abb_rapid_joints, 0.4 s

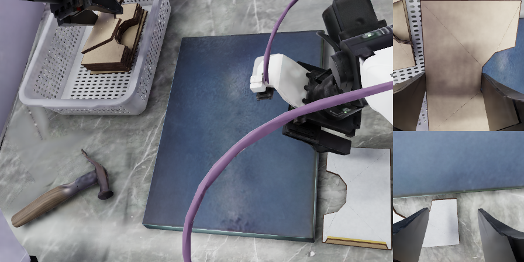R joints 17 93 64 -44 -30 -63, 303 -150 91, 11 56 -82, 99 -10 6, 62. L joints 0 123 121 -55 25 -9, 506 235 183, 50 -42 -76, -10 -90 43, 67. Camera -19 -189 717, 43 33 -84, 13 -95 -30
T_ROB_R: MoveAbsJ [16.7,92.5,64.4,-44.0,-30.1,-63.1], vmax, fine, tool0;
T_ROB_R: g_MoveTo 61.8;
T_ROB_L: MoveAbsJ [0.1,123.1,120.8,-55.2,25.1,-8.8], vmax, fine, tool0;
T_ROB_L: g_MoveTo 67.0;

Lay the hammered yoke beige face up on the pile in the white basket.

T_ROB_R: MoveAbsJ [21.8,99.8,66.5,-49.2,-18.6,-65.5], vmax, fine, tool0;
T_ROB_R: g_MoveTo 61.9;
T_ROB_L: MoveAbsJ [2.1,132.8,135.5,-61.0,12.8,-2.3], vmax, fine, tool0;
T_ROB_L: g_MoveTo 26.4;
